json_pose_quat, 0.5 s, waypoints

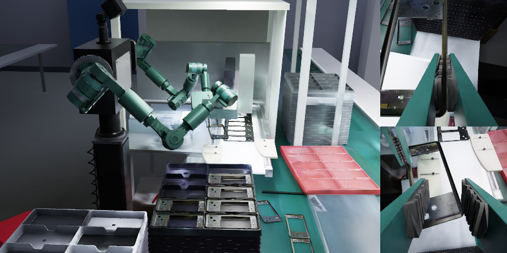R 484 -50 355, 6 69 -72, 100 -9 0, 32. L 419 45 307, 13 -62 -77, -98 -19 -1, 5. Camera 517 -1775 961, -10 93 -34, 99 10 0
{"right": {"position": [0.484, -0.050, 0.355], "rotation": [0.254, -0.684, -0.624, -0.278], "gripper": 0.032}, "left": {"position": [0.419, 0.045, 0.307], "rotation": [0.213, 0.725, -0.600, 0.263], "gripper": 0.005}}

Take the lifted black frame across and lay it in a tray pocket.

{"right": {"position": [0.482, -0.041, 0.361], "rotation": [0.268, -0.655, -0.651, -0.273], "gripper": 0.031}, "left": {"position": [0.409, 0.020, 0.328], "rotation": [0.235, 0.664, -0.666, 0.244], "gripper": 0.000}}
